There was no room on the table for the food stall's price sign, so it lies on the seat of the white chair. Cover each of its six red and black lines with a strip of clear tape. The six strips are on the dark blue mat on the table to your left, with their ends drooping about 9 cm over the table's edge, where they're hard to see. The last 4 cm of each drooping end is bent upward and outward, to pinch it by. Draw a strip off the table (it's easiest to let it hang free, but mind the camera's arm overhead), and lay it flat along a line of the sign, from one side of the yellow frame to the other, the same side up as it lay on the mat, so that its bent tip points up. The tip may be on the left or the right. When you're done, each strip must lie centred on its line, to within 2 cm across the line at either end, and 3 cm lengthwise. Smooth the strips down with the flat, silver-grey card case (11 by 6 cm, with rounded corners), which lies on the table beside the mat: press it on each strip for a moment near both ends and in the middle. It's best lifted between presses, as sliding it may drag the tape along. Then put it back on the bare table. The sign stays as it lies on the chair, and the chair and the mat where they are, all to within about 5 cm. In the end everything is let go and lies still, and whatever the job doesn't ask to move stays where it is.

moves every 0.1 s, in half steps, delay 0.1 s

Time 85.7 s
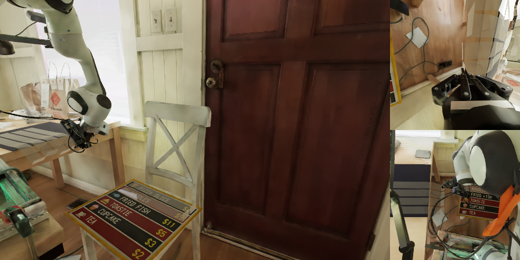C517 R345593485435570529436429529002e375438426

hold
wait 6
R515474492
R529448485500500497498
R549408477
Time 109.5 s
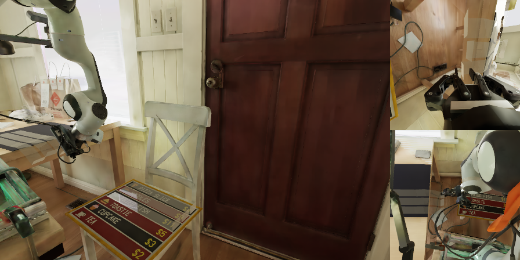C517 R340593472428562532443421524040e379438425

R493518508504502493500
R499514504502500491460
R502512504501500493460
R503510503502500494463
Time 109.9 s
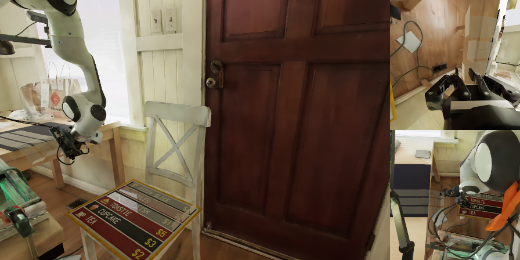C517 R338594473428562532443421524027e379439426

R504508501502502494473
R506508500502502494483
R506506500502502494492
R503504500
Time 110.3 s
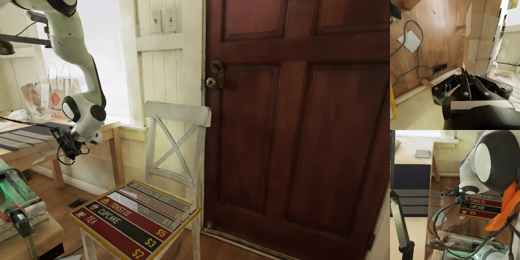C517 R339595473429563532442422524002e378440426

hold
hold
hold
hold
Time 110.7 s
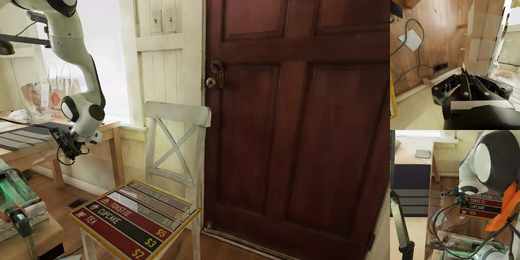C517 R339596473430564533441423523002e378440426

hold
hold
hold
hold
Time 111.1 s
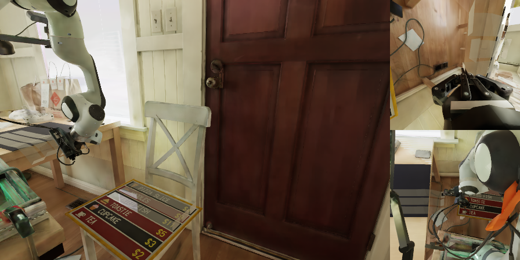C517 R339596473430563533441423523002e379440426

hold
hold
R514472493498500499498
R527444487
R548402478495500496498
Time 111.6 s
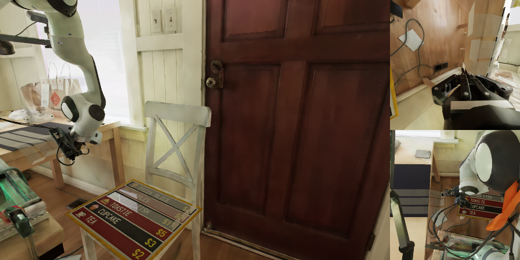C517 R340595473430564534441423524002e379437424

R563366470492500493498
R569338467491500492498
R549368471491500495498
R542364467491500495498
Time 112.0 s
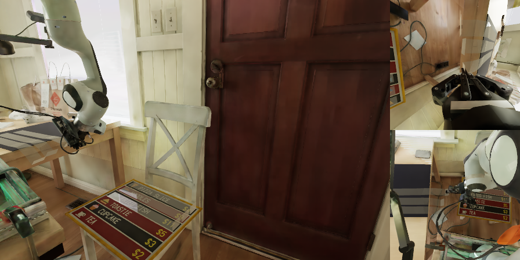C517 R349579471432566533439425525002e379425415

R534360464489500491498
R537346463488500490498
R535330466488502487498
R529320470489502485498
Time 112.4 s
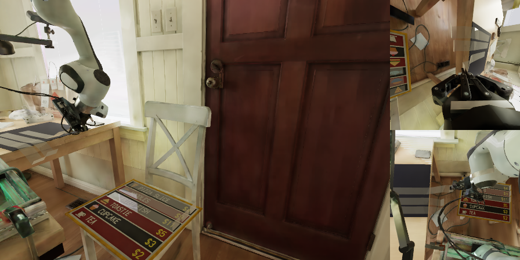C517 R355561468435570529435429527002e374411399

R516364472492502488498
R511364472493502486498
R509362471489502485498
R514348472488502484498
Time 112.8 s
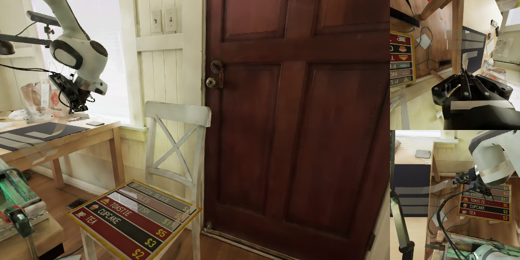C517 R359541466440575527430434529002e368401379

R514332475489502482498
R508322473490502484498
R509322468489502485498
R512324465489502485498
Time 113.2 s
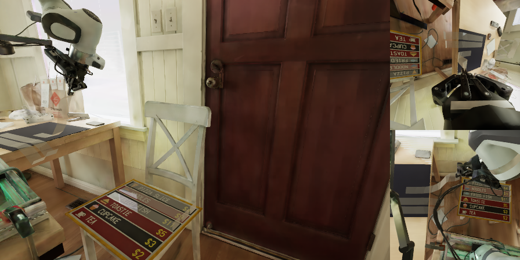C517 R362518466448582524424443531002e361398359

R516328466489504485498
R516342472488504484498
R517356475486504485498
R513404479488502490498
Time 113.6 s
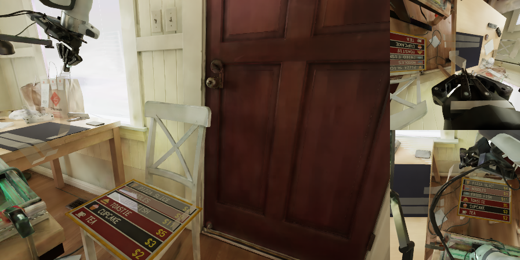C517 R364494463455586523420449533002e354399343

R509444484490502494498
R506478487490502496498
R506494487490502499498
R505494488490502499498
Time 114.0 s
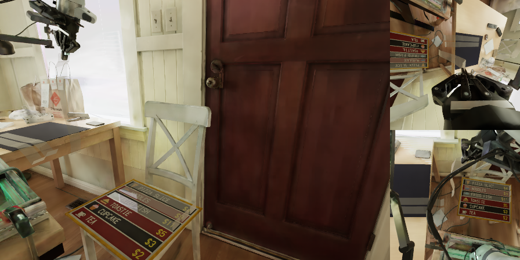C517 R364488463457587523419451534002e352400339

R505494488490502499498
R504492493493502499498
R501492498
R502494501
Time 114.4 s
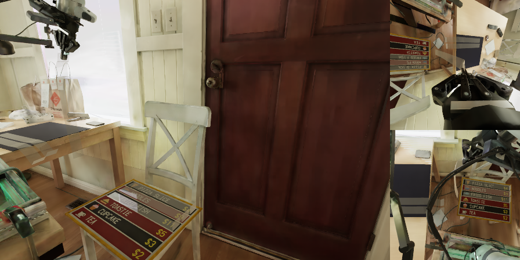C517 R365487461457588520419453536002e352400339

hold
hold
hold
hold
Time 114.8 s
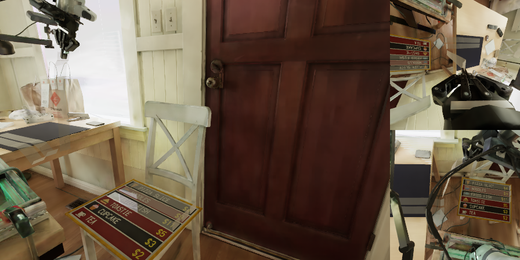C517 R365487461458588519419453536002e352400339

hold
R501530508
R501558517497502497498
R500560518
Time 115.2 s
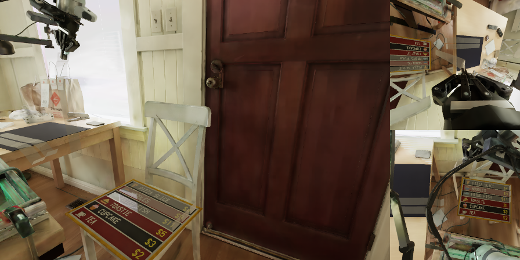C517 R365490462457589518420454537002e353399342

R500578524500504494498
R500588527501506493498
R499598528501508493498
R497582524501506496498
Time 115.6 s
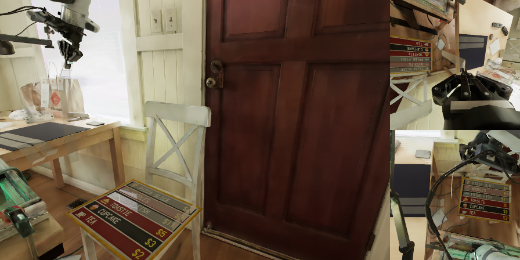C517 R365500464460590516419457540002e355398348

R496582526503508497498
R496584529503508497498
R496594529502508494498
R495580524504506495498
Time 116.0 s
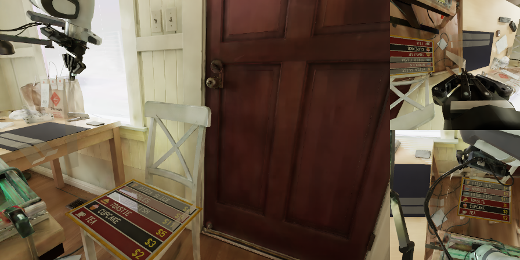C517 R366514468463592515419460543002e358397358

R497584521501506496498
R500586521502506494498
R502594523502508494498
R500580518504506495498
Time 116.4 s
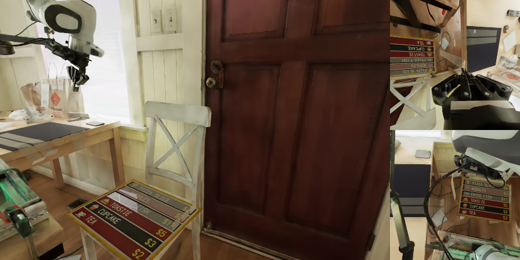C517 R366524471465593515419462546002e361398366

R505584512501506496498
R513586509502504494498
R518592507502504494498
R515578507502502494498
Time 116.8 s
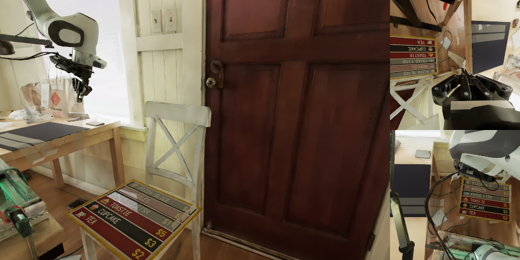C517 R368536472467594513420465549002e365400376

R521578500502502494498
R528578498504502493498
R536584495504502493498
R535570493504502493498
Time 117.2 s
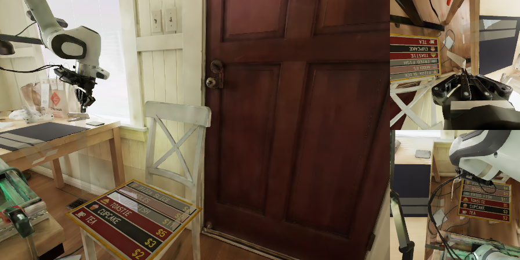C517 R371547471470594512420468550002e369402384

R542572486502502494498
R550570480502502491498
R558574476502500491498
R550562480502500491498
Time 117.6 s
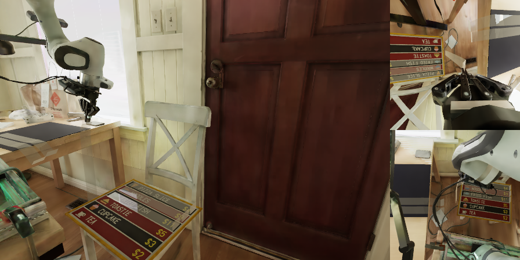C517 R376558468472595511419470551002e373406391

R551562475501500493498
R555562473502500491498
R563566467502500491498
R553556472502500491498
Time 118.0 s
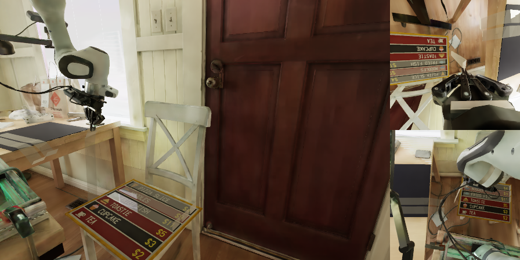C517 R383567463473596510419472551002e377410397

R556558469502500491498
R557562468502500491498
R563568464501498490498
R553556469501498490498
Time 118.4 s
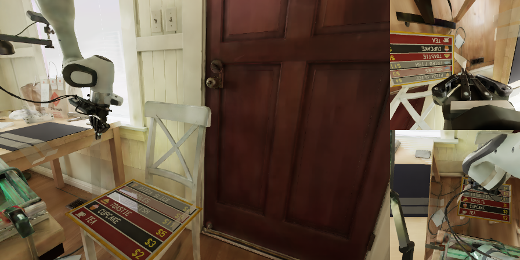C517 R390575459475596509419474552002e382414401

R556560469501498490498
R559562466501500490498
R565568461501500490498
R556556466501500490498
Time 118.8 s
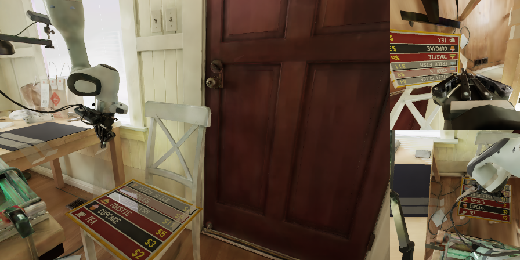C517 R398584454477597508418476552002e388420406

R556560466501498490498
R557562465499498489498
R561566463499498489498
R552556468499498489498
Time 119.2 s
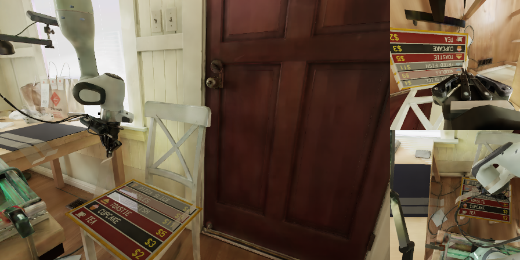C517 R405593449479598507417478552002e395426408

R556558464499498489498
R560560462499498489498
R564566457499498489498
R556556464499498489498
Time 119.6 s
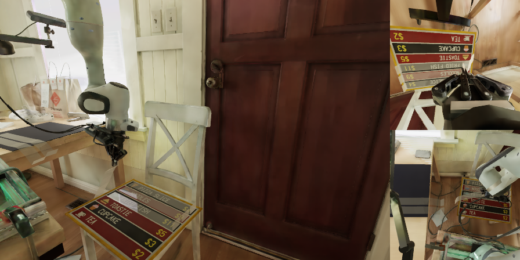C517 R412601444481598506417481552002e402433410

R557560462499498489498
R558562460498498487498
R564566457498498487498
R554554462496498489498
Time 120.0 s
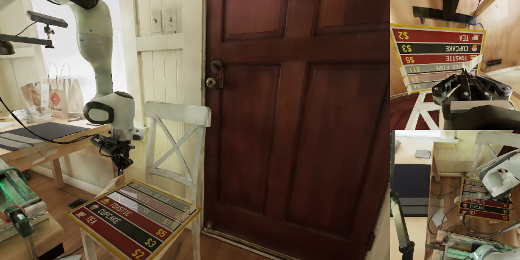C517 R419610440483598506417483553002e409441411

R558558460496496489498
R562560459496496489498
R566566454496496486498
R557556459496496489498
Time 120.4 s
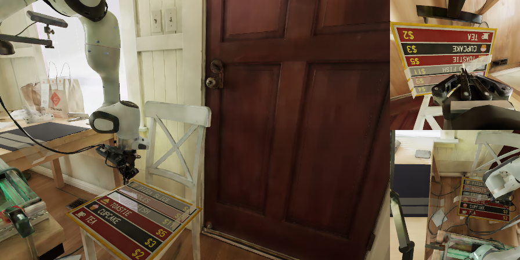C517 R426619435485599505417485554002e414449411

R558558458495494488498
R561560457495494488498
R566564454496494486498
R555554461498494487498
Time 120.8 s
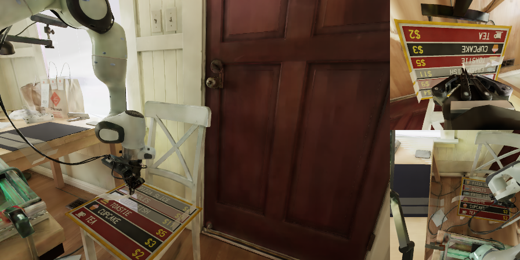C517 R433627430487599503417488554002e418458410

R558558458496494489498
R562560456495494488498
R569564454495494488498
R557552462495494488498
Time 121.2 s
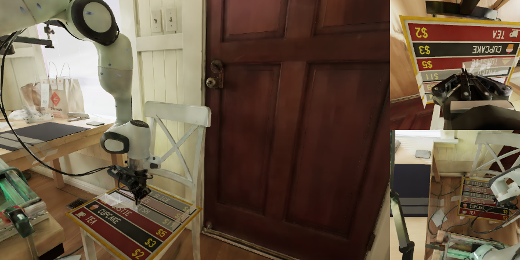C517 R441636425490599502417490554002e422466409

R561550457496494489498
R568546453496494489498
R576546449495494488498
R584538443495494488498
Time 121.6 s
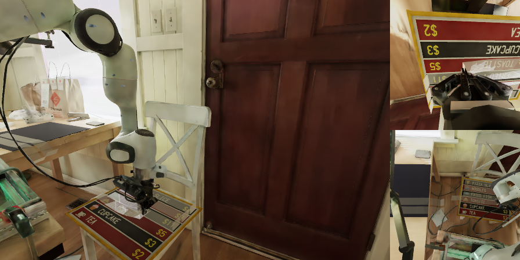C517 R449643419493600500416494554002e424474407

R587528440496494489498
R580520445497494492498
R572512451497496495498
R561506457498496496498
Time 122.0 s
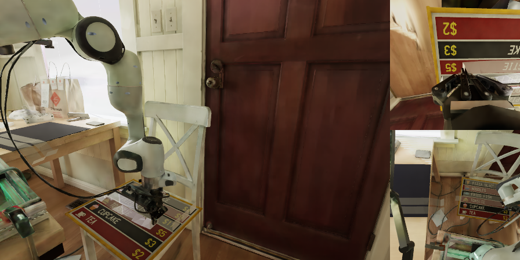C517 R461647411497600499416498555002e427479404

R550502467
R541502472497496497498
R532500475
R523500480
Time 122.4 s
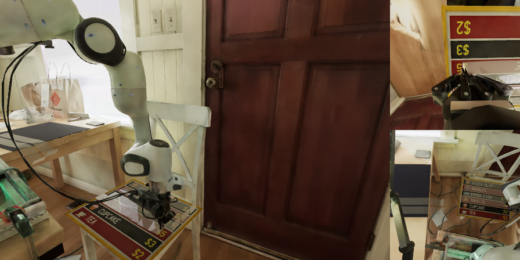C517 R468648407497600499417498555002e429481401

R517500483
R517498483497496497498
R519498482
R520498480
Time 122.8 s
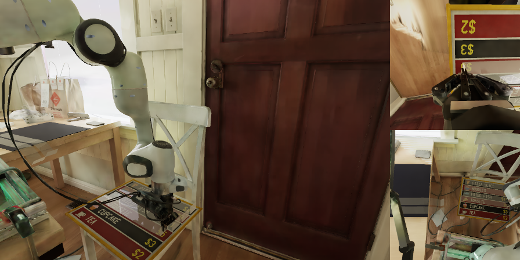C517 R470648406498600498417499556002e429482401

R521498479498498499498
R516496482
R510496485
R505496488
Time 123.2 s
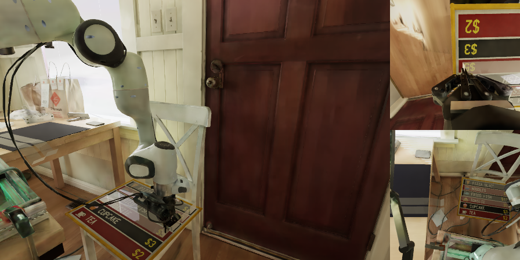C517 R472649405498600498418499557002e429483400

R504496490
R502496491498494499498
R502496491
R501496493
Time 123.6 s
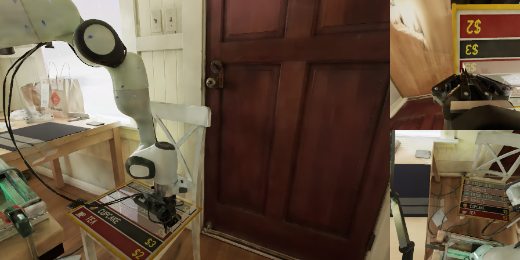C517 R472649404498600498417499555002e430483400

R500496494
R500496497
R498496499
R498496499
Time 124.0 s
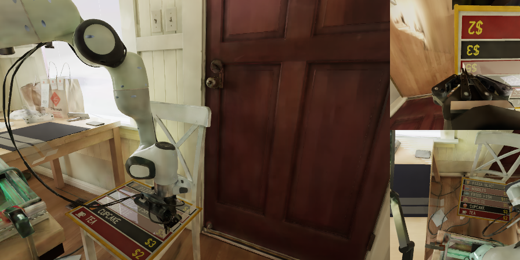C517 R472649403498600498416499555002e430483400

R498496499
R498496499
R498496499
R498496499
R500496500
R500496500
R502496501
R499496502
R499496502
R499496502
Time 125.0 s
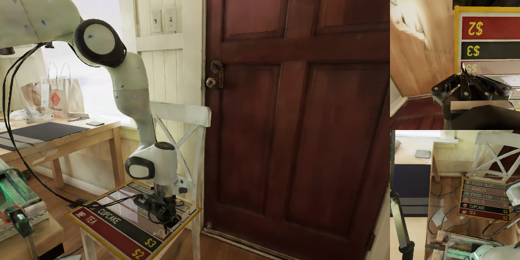C517 R473648403498600498416500555002e430482400

hold
hold
hold
hold
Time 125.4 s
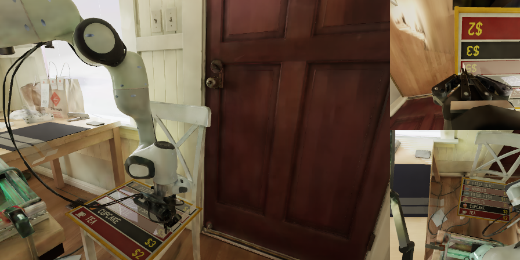C517 R473648403498600498416500554002e429482400

R499500502500500500538
R500498503500502500538
R500478503500502500536
R500460503500500500526
